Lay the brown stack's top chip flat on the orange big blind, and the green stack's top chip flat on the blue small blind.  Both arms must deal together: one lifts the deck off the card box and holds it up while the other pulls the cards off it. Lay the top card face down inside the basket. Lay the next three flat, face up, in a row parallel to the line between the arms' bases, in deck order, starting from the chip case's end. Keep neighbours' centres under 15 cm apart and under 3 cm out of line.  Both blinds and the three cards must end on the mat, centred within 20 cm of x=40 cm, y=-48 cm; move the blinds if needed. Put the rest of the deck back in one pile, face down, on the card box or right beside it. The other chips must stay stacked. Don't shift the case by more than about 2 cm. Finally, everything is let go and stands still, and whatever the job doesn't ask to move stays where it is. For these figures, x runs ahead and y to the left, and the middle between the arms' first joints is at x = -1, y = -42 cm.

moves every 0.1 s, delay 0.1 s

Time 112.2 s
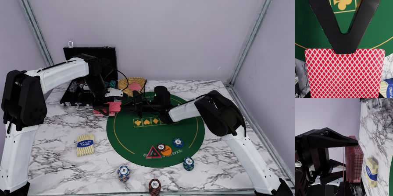C540 R471630385400500497500600499000 L456638386517599500503500400063

R512499500
R511500499
R509499498
R508497499
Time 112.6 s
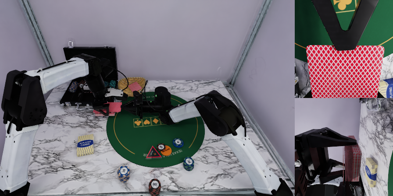C540 R471631385400500497500600498000 L456638386517599500503500400063

R508496499
R507495499
R505495499
R503494499
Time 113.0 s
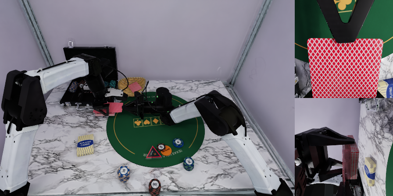C540 R473631385400500497500600499000 L456638386517599500503500400063

R501494498
R499494498
R499494499
R498495499
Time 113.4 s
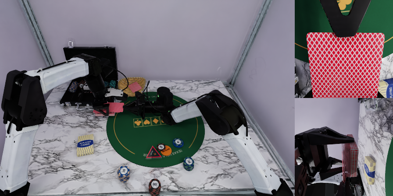C540 R474631385400500497501600498000 L456638386517599500503500400063

R498496499
R498496499
R499497499
R499497500
R499497500
R499498500
R500498501
R500498501
R500498501
R499498500
hold
R500498501
R500498501
R500498501
hold
R500498501501500500520
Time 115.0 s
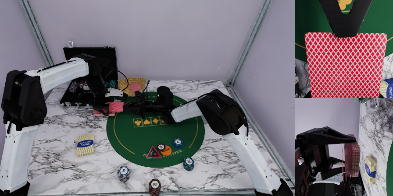C540 R474630385400500497500600498000 L456638386517599500503500400063

R499498500501500500520
R500498500501500500514
R499499500
R500500501
